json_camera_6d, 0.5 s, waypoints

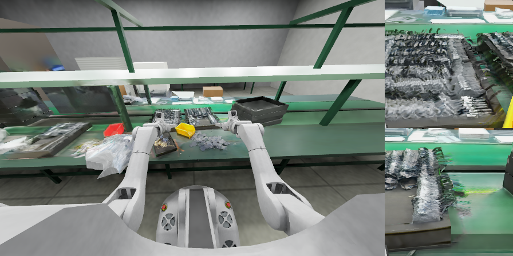R 252 -32 874, 0 -11 99, 100 -4 -1, 119. L -194 -22 869, 2 -12 99, 100 -3 -2, 119. Base. Camera 570, -2 -84 -54
{"right": {"position": [0.252, -0.032, 0.874], "rotation": [-0.037, -0.993, -0.109, 0.999, -0.036, -0.008], "gripper": 0.119}, "left": {"position": [-0.194, -0.022, 0.869], "rotation": [-0.030, -0.993, -0.117, 0.999, -0.027, -0.020], "gripper": 0.119}, "base": [0.000, 0.000, 0.000]}

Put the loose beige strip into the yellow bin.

{"right": {"position": [0.252, -0.032, 0.874], "rotation": [-0.037, -0.993, -0.108, 0.999, -0.036, -0.008], "gripper": 0.119}, "left": {"position": [-0.194, -0.022, 0.869], "rotation": [-0.030, -0.993, -0.116, 0.999, -0.027, -0.020], "gripper": 0.119}, "base": [0.024, 0.002, 0.002]}
